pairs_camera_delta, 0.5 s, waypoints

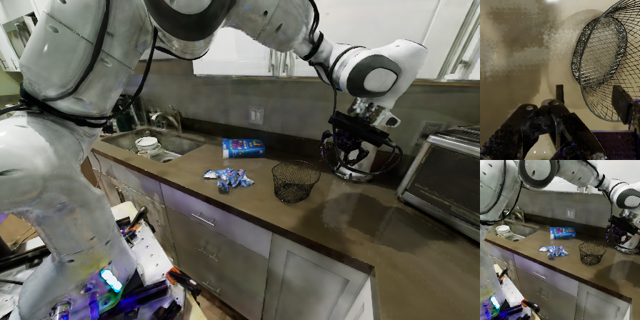R 305 13 587, -23 77 59, -72 -55 43, 52. Camera 448, 1 -89 -45

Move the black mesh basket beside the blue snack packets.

position x=-2 y=+3 z=+1 rotation rx=-0.1 ry=-0.1 rz=+0.1 grip=-1
